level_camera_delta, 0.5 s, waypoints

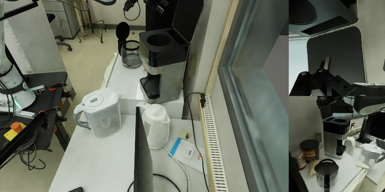R 104 384 990, 80 55 -26, 31 0 95, 88. Camera 967, 0 71 70, 100 0 0

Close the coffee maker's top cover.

R515500496500500499499
